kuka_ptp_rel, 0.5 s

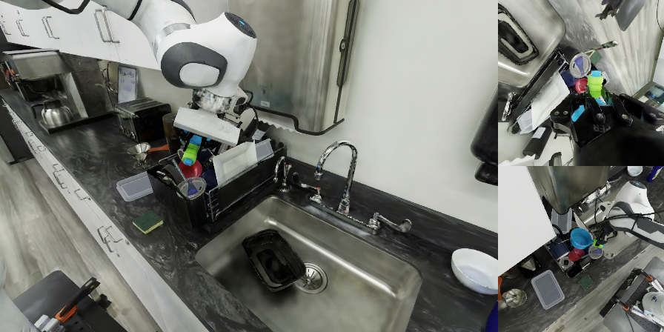R joints 17 -5 -30 -127 31 113 -60, 494 1 441, 2 52 -86, -53 73 43, 33. Camera 67 -451 742, 72 46 -51, 52 -85 -3

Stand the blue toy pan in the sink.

PTP_REL {A1 -4.79, A2 -2.67, A3 1.13, A4 -0.58, A5 -7.63, A6 3.50, A7 19.07}
GRIP(0.0)
